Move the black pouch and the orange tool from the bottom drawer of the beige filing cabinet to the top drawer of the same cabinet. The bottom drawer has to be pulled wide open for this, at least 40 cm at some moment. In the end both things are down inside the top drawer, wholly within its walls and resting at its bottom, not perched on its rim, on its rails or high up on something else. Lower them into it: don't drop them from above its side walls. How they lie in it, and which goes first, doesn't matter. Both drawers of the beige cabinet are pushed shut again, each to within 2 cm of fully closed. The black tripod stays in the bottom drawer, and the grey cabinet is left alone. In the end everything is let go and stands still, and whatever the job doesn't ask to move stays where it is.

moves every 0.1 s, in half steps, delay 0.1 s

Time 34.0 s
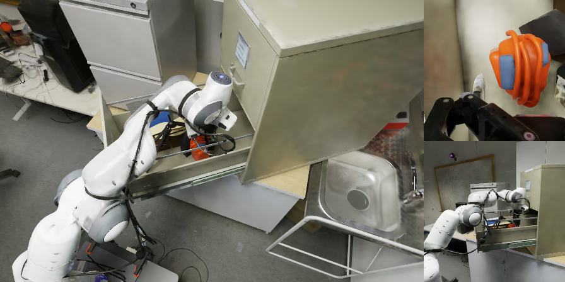C557 R489718384484599498476498597088e421661300

R494504506
R494504506
R494504506
R497504505
R500502504
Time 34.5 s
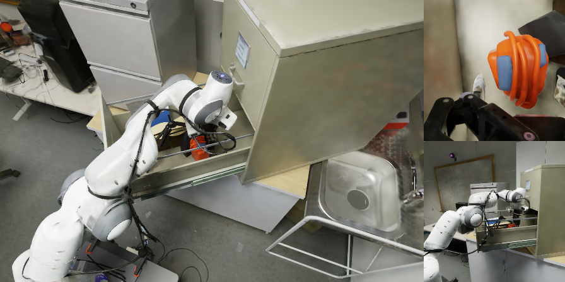C557 R488718385483599497475499597088e422663301

hold
hold
hold
hold
hold
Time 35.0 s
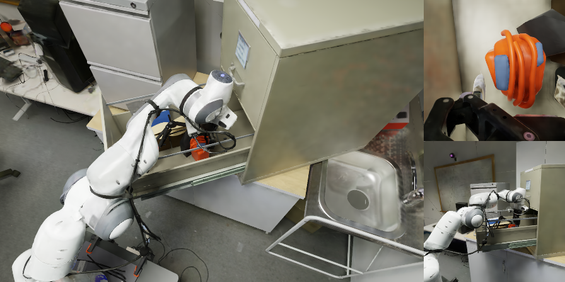C557 R489718385483599497476499597088e423664302

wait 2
R497506496
R497510496
R495516497
R495520497
R495524497
R495524497
R494524499
R493522496
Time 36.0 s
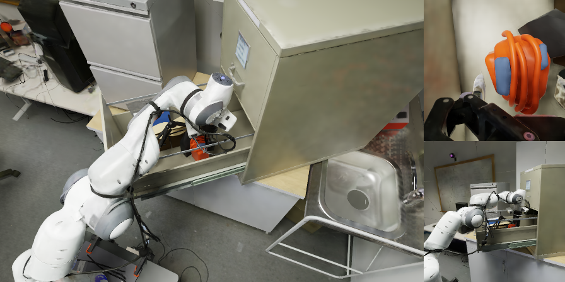C557 R488722385482598496476500597088e422664302

R493518496
R492516493
R492516493
R492518493
R492514493
